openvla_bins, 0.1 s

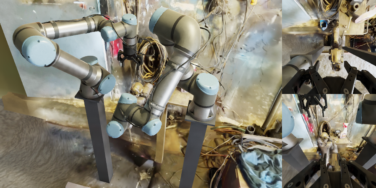R -38 87 1421, 26 -23 94, 96 19 -22, 40. L -59 -152 1537, 2 73 69, 96 19 -22, 87. Camera 1243, 0 -76 -66

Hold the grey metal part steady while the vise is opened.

121 146 139 138 131 126 115 131 137 128 127 128 128 254
